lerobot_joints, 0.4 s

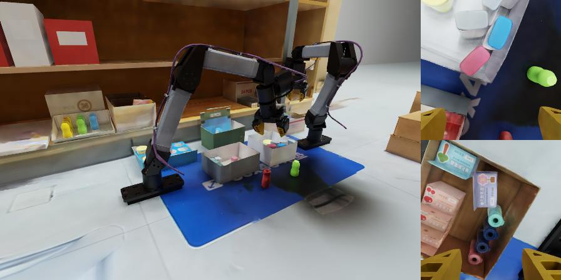R joints -11 71 67 -82 6 50, 191 -454 187, 6 -12 -99, -88 -48 1, 42. L joints -99 114 102 -60 -3 -34, -62 -49 151, 0 -32 -95, -90 -41 14, 67. Camera -624 524 449, 81 -44 -39, -48 -88 0
{"right_j1.pos": -11.0, "right_j2.pos": 70.6, "right_j3.pos": 67.3, "right_j4.pos": -82.5, "right_j5.pos": 5.8, "right_j6.pos": 50.1, "right_grip.pos": 46, "left_j1.pos": -98.7, "left_j2.pos": 114.0, "left_j3.pos": 101.9, "left_j4.pos": -59.8, "left_j5.pos": -2.8, "left_j6.pos": -34.1, "left_grip.pos": 72}

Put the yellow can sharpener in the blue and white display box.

{"right_j1.pos": -11.0, "right_j2.pos": 70.6, "right_j3.pos": 67.3, "right_j4.pos": -82.5, "right_j5.pos": 5.8, "right_j6.pos": 50.1, "right_grip.pos": 46, "left_j1.pos": -92.0, "left_j2.pos": 129.9, "left_j3.pos": 123.6, "left_j4.pos": -67.8, "left_j5.pos": -11.3, "left_j6.pos": -73.0, "left_grip.pos": 71}
